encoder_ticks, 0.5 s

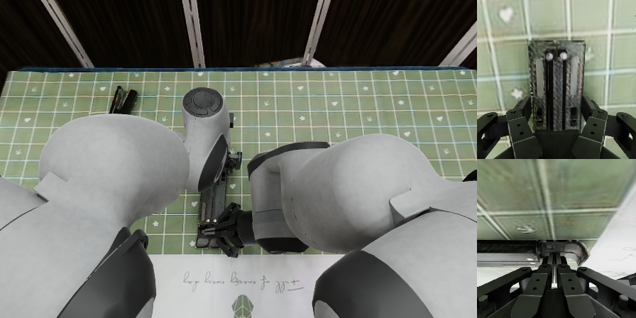R joints 12 21 14 -149 108 139 -34, 317 39 24, 0 76 -65, -100 0 0, 1. L joints -38 26 13 -132 -14 157 -58, 479 45 23, 0 0 -100, -1 -100 0, 60. Camera 163 -37 871, 38 3 -93, 5 -100 -1
2182,2286,2213,348,3273,3626,1656,1,1612,2343,2197,548,1891,3831,1389,60

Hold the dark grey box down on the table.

2183,2290,2209,349,3273,3626,1654,0,1427,2272,2345,394,1958,4060,1283,20
